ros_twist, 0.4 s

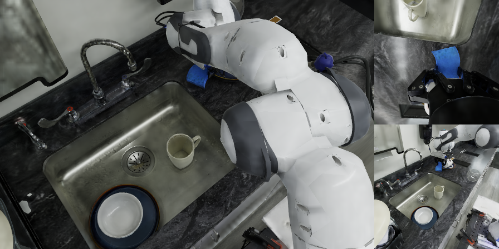R 682 -293 57, 3 -1 -100, 99 12 3, 57. Camera 173 177 855, 40 -31 -86, -62 -79 0

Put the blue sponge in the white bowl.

twist: {linear: {x: 0.000, y: 0.000, z: -0.001}, angular: {x: 0.00, y: -0.01, z: 0.00}}
gripper: {position: 0.018}
